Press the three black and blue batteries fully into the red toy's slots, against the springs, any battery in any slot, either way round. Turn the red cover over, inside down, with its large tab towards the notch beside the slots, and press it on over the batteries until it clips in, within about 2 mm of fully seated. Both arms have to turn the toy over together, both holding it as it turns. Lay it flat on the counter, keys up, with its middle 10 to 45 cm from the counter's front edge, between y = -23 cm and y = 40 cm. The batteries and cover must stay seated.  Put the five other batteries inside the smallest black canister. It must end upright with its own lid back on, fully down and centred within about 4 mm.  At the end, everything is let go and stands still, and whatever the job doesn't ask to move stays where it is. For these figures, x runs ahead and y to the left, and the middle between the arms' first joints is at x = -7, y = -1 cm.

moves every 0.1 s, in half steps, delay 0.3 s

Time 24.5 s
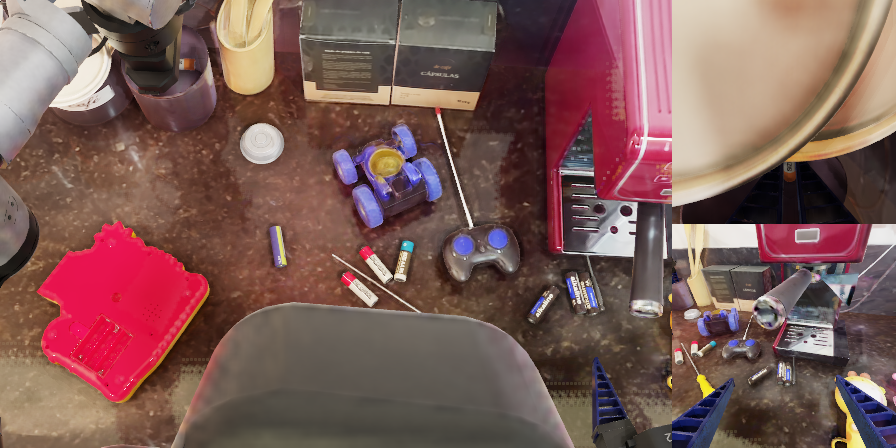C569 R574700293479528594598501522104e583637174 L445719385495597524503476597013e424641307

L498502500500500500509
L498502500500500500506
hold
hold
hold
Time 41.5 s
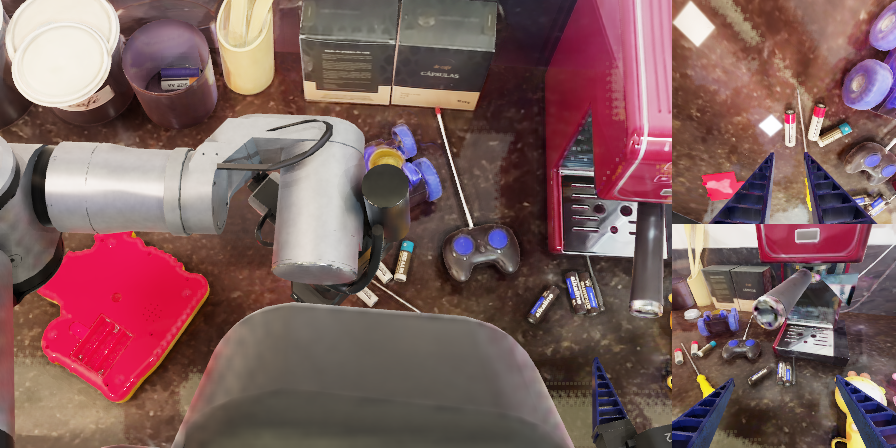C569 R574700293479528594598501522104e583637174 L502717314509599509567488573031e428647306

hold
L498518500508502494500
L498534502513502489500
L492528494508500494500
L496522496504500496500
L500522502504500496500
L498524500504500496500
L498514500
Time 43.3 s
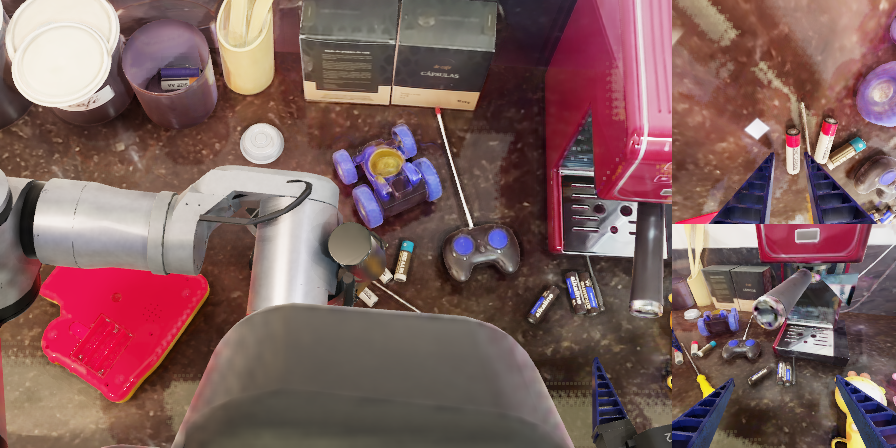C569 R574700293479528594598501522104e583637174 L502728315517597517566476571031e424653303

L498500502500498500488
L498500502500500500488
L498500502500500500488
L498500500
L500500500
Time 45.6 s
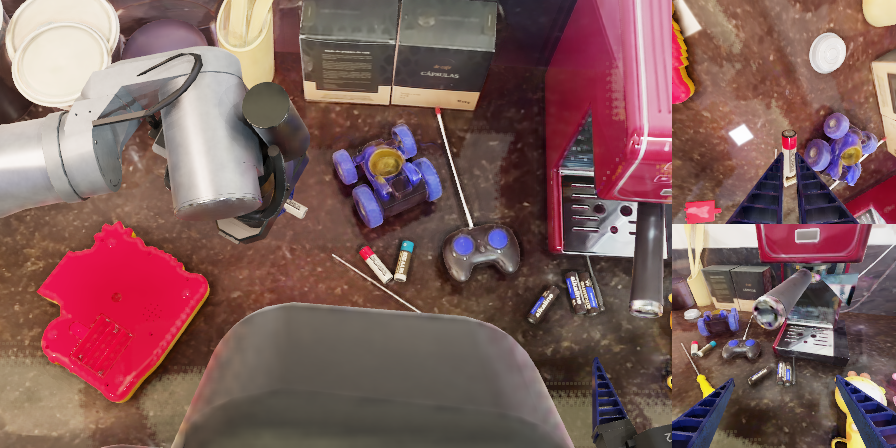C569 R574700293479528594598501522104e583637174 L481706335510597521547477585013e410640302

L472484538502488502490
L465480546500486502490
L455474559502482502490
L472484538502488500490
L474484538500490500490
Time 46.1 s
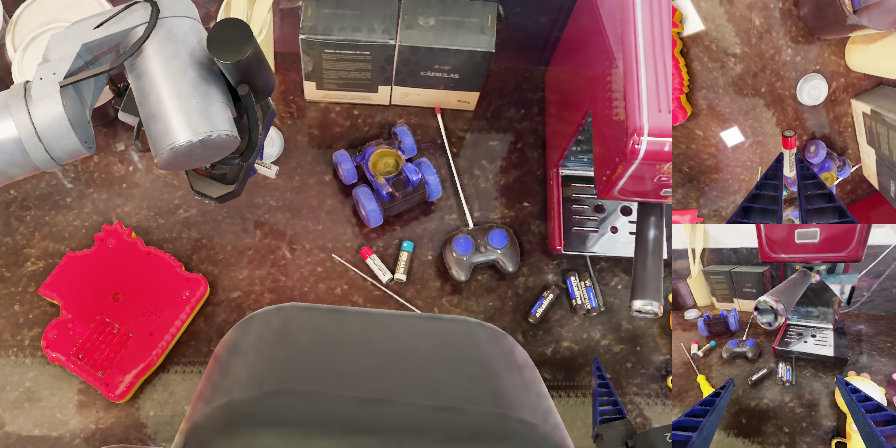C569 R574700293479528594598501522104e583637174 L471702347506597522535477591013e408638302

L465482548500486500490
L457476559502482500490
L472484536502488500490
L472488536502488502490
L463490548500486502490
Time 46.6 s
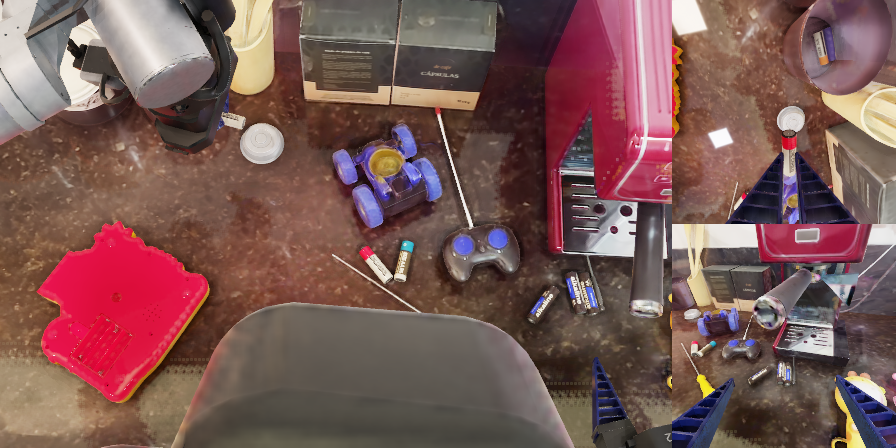C569 R574700293479528594598501522104e583637174 L462698359502597523524477594013e408635302

L459488553500484502490
L459494553500482500490
L459498555500484502490
L465500546502486502490
L476516537502490500490
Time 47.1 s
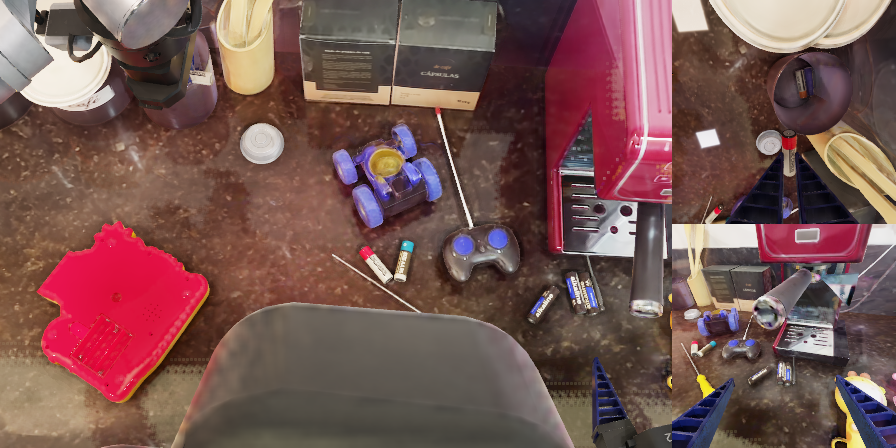C569 R574700293479528594598501522104e583637174 L453696370499597524512476596013e411633304

L478532535500492500490
L486550529
L493560520
L497560512
L497550510
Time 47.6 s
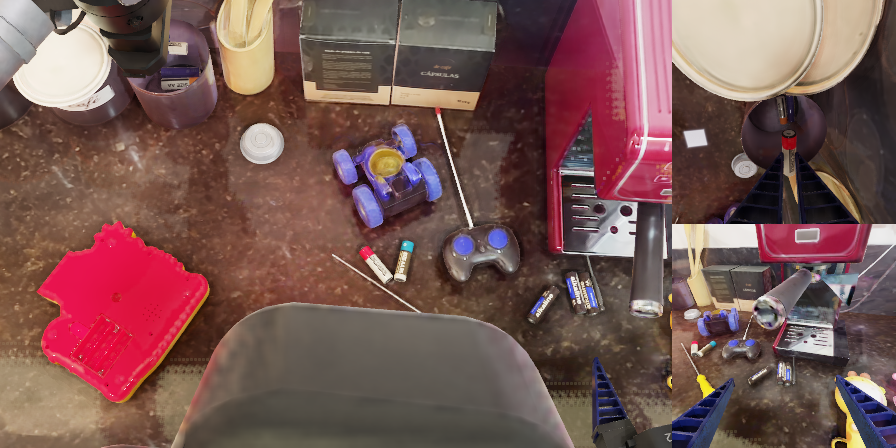C569 R574700293479528594598501522104e583637174 L446702380496597524503476597013e416635306

L497540510
L498522506
L498518504
L500520506
L500522504
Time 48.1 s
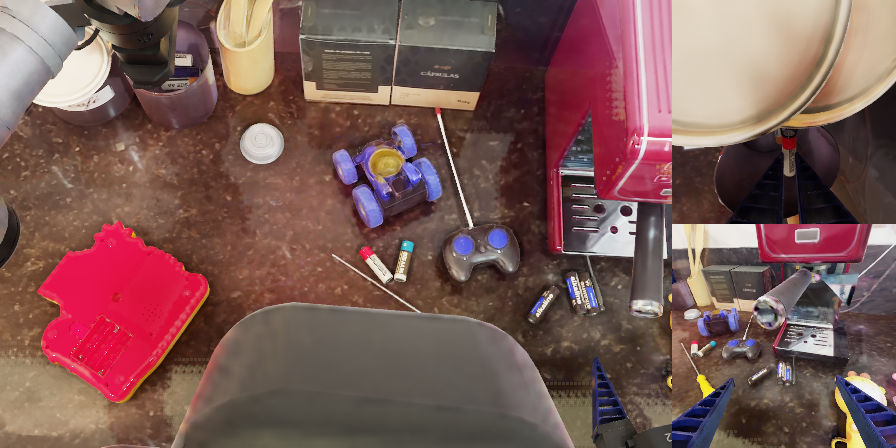C569 R574700293479528594598501522104e583637174 L445713383496597524503476597013e421640306

L498516504
L500512504
L500512502
L500510502
L500510502
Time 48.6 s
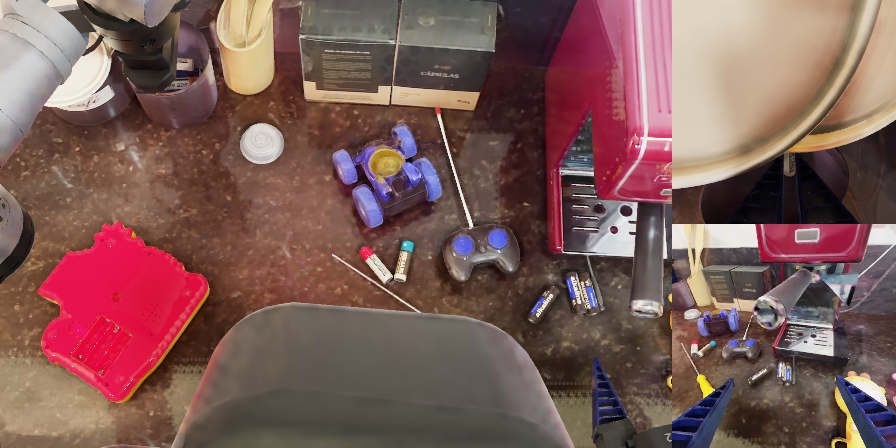C569 R574700293479528594598501522104e583637174 L445717384496597524503476597013e423642307

L502510504
L500508502
L500504502500500500514
L500500502500500500509
L502500500500500500506
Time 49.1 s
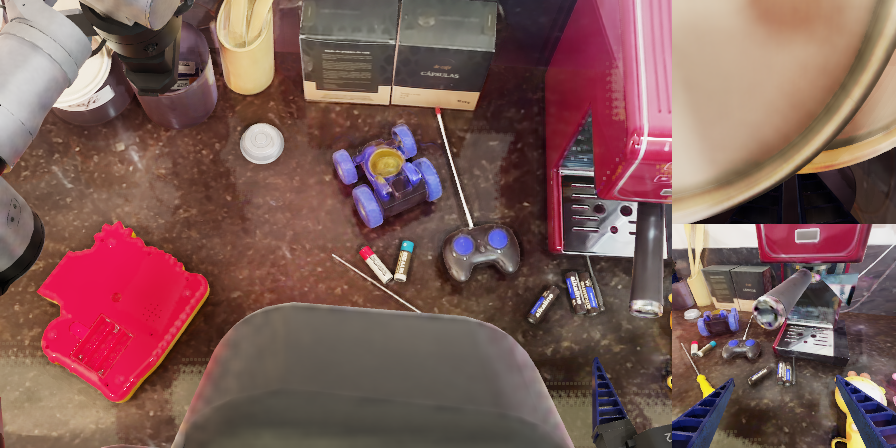C569 R574700293479528594598501522104e583637174 L445720385496597524503476597013e424643307

L504498500
L504498502
hold
hold
hold
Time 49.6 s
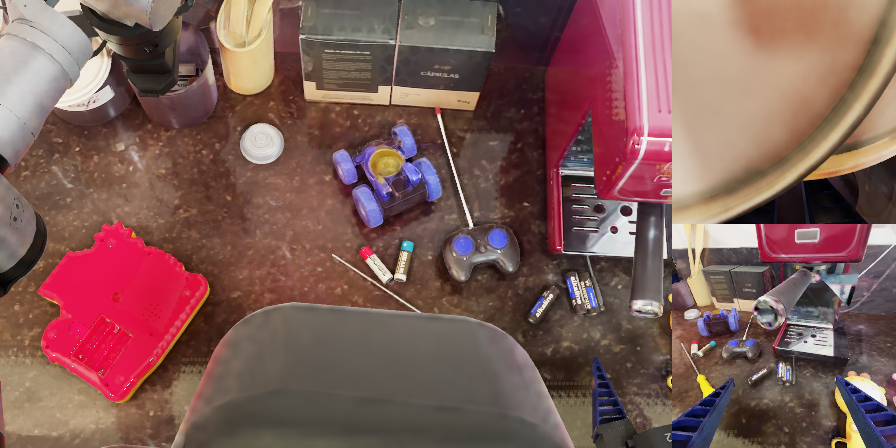C569 R574700293479528594598501522104e583637174 L445720385496597524503476597021e425643307

hold
hold
hold
hold
hold
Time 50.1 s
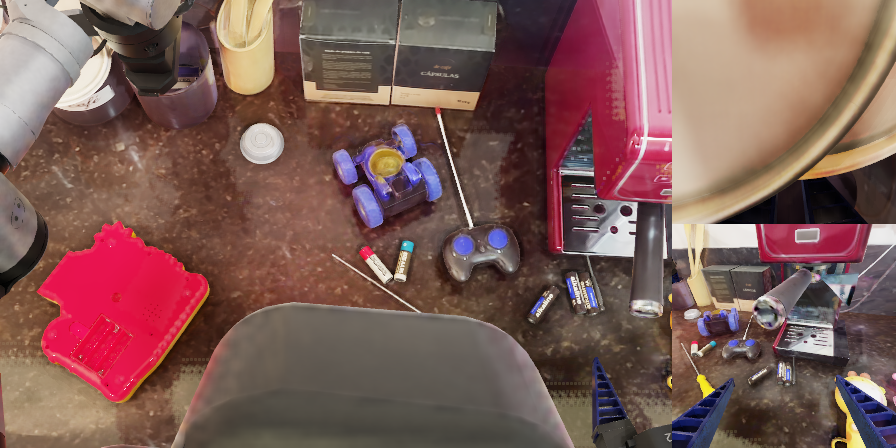C569 R574700293479528594598501522104e583637174 L445720385496597524503476597021e425643307

hold
hold
L501458488
L505416478
L509394477
L515396475
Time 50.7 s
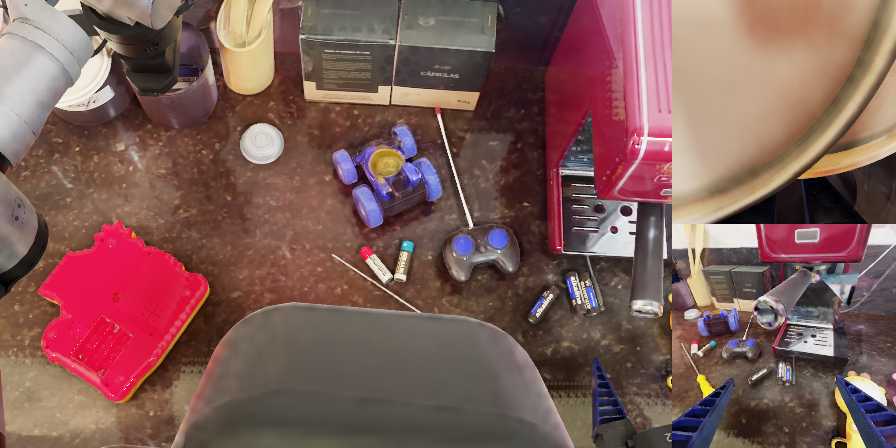C569 R574700293479528594598501522104e583637174 L445718383495597523502477597021e423641307

L528426466500510500505
L544456457498518500505
L538480464496516500500
L536490468496516502500
L548500457494520502500
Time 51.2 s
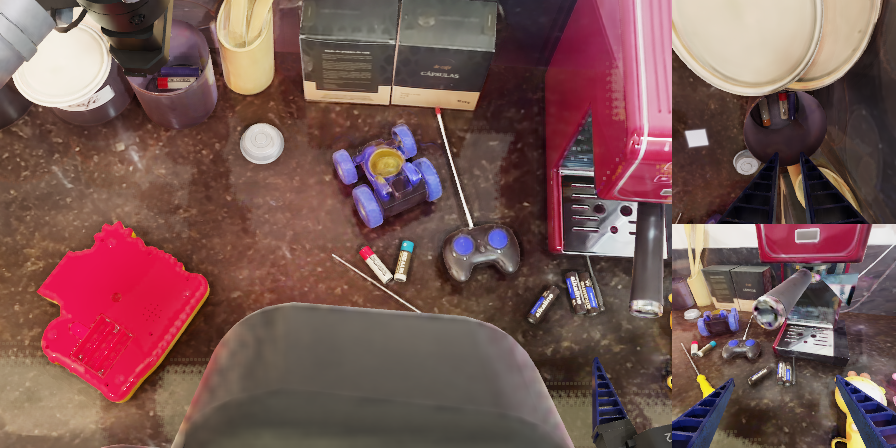C569 R574700293479528594598501522104e583637174 L450697375497597523508478597025e416633306

L557506451494524502500
L553512453494522502500
L553518451494522500500
L549520453494520500500
L547522453492520502500
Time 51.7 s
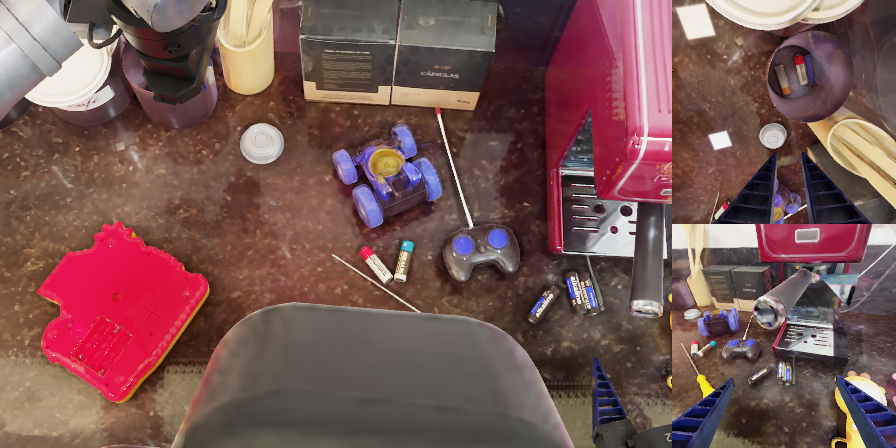C569 R574700293479528594598501522104e583637174 L462697365499598519525482595026e417633306

L549524453492522502500
L549524453494522502500
L547524453494520502500
L549526451492522502500
L549526453492522502500
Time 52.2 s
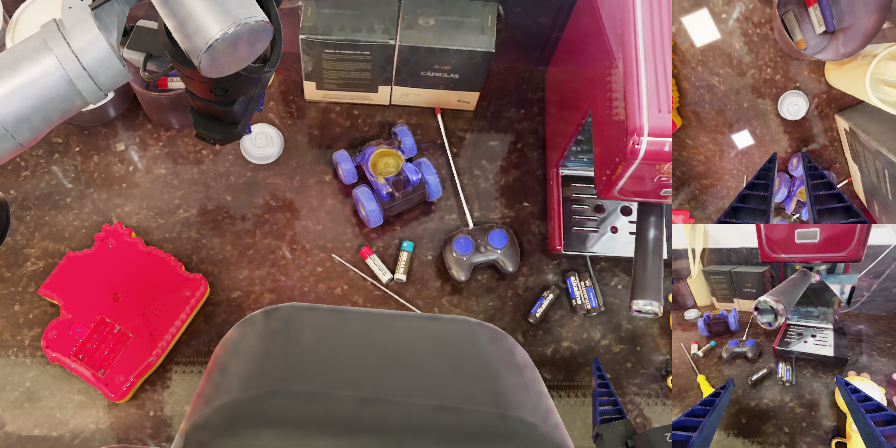C569 R574700293479528594598501522104e583637174 L475702354501599514543487589026e421636307

L549524453494520502500
L549522453494522502500e528500504
L549522455494522500500e530498504
L548522457496520500500
L547522453494520502500
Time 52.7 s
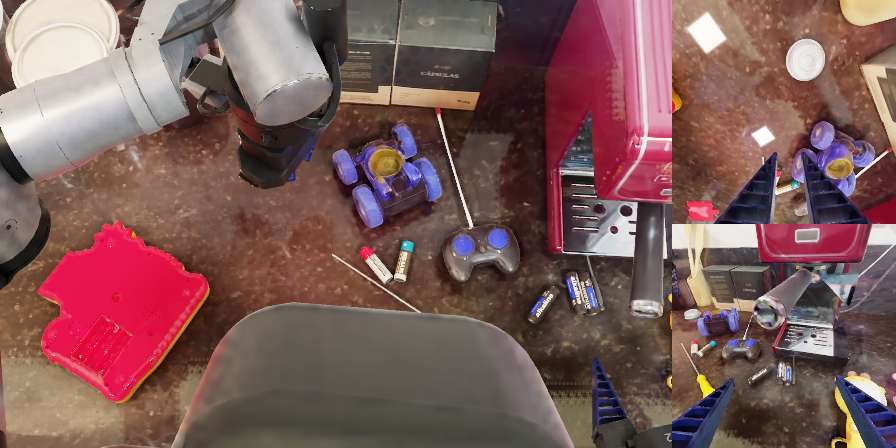C569 R574700293479528594598501522104e583637174 L488708342501600507559493580026e429639308

L548520457494520502500
L527512476496512502500
L519510481498508500500
L521510479498510500500
L525510476496510500500
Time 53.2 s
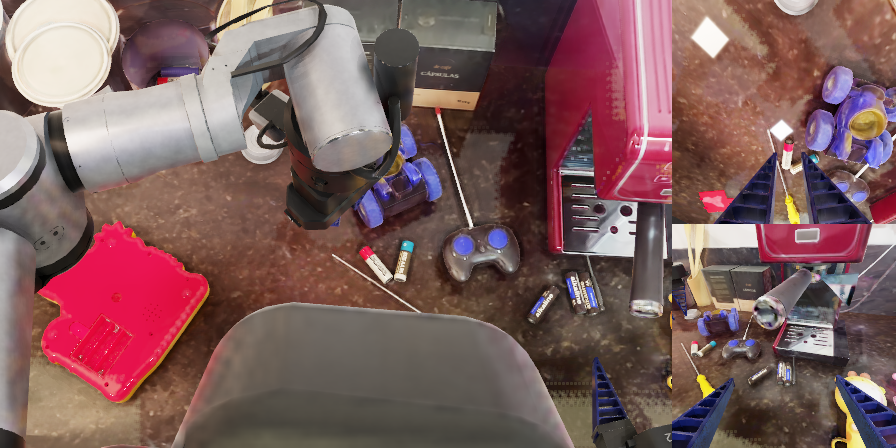C569 R574700293479528594598501522104e583637174 L500713332501600503572497570026e437641308

L519508483498508502500
L513506489498506502500
L510506491
L506504494498502500500e506490502
L506504492500504500500e504488502
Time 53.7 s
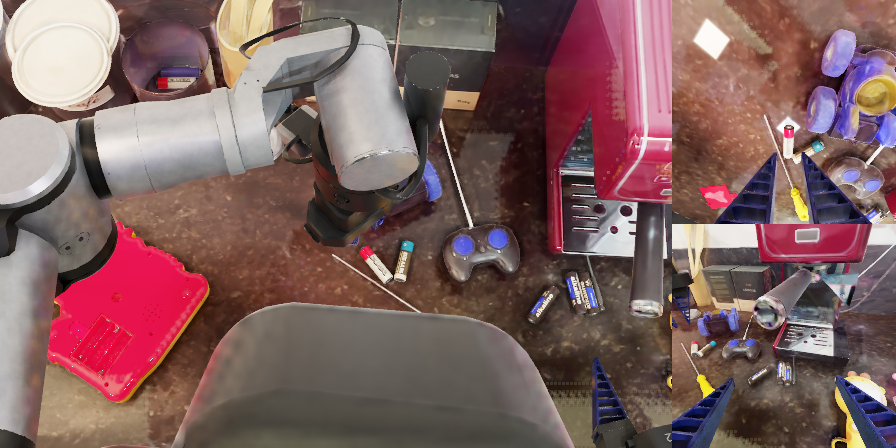C569 R574700293479528594598501522104e583637174 L505715327501600501577499564026e441642308

L504502496
L506504494500504500500
L508504494
L506502496
hold
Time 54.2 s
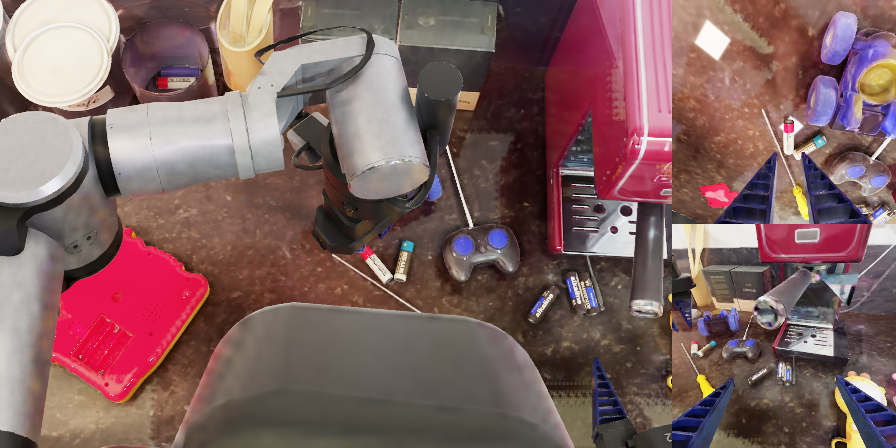C569 R574700293479528594598501522104e583637174 L506716326501600500579499562026e443641308

hold
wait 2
L500518502498502500500
L498534504
L496530500
L498524500
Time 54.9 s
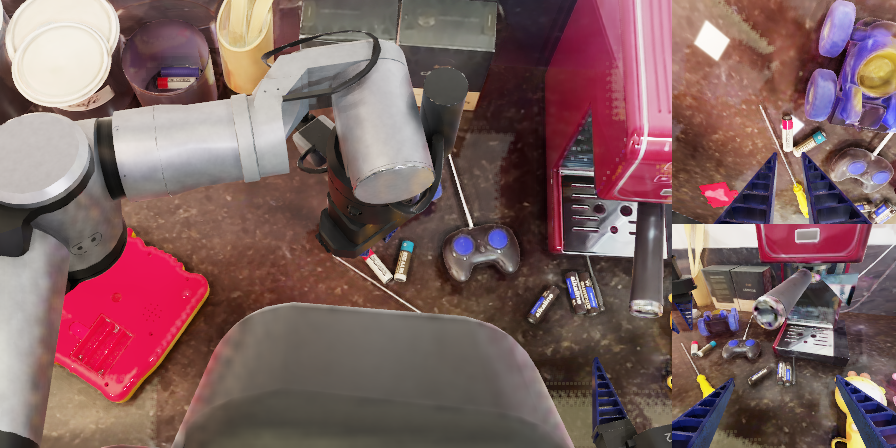C569 R574700293479528594598501522104e583637174 L507717325501600500580499561026e444642308

L500526500
L498526498
L498518498
L500514498
L500514498
